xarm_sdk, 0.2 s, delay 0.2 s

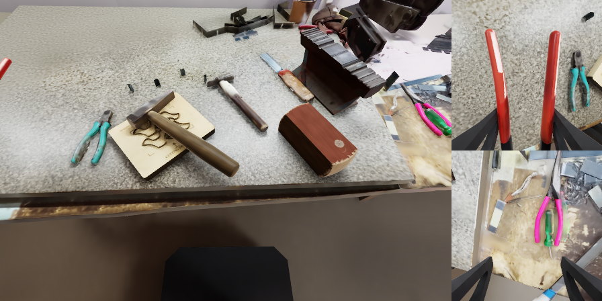R 554 -560 124, 15 14 -98, 26 -96 -10, 79. L 521 512 135, 31 -27 -91, -20 -96 21, 57. Base. Camera 215 29 431, 50 -2 -86, -1 -100 2
right.set_servo_cartesian([553.9, -559.5, 124.5, -174.3, -10.4, 14.2])
right.set_gripper_position(668)
left.set_servo_cartesian([520.6, 511.9, 135.3, 167.1, -20.3, -7.4])
left.set_gripper_position(481)
base.move(0.0, 0.0, 0.0)

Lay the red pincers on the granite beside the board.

right.set_servo_cartesian([568.3, -599.0, 78.7, -179.5, -7.3, 11.6])
right.set_gripper_position(681)
left.set_servo_cartesian([519.5, 605.3, 111.0, 178.6, -14.7, -3.4])
left.set_gripper_position(392)
base.move(-0.1, 0.0, 0.0)
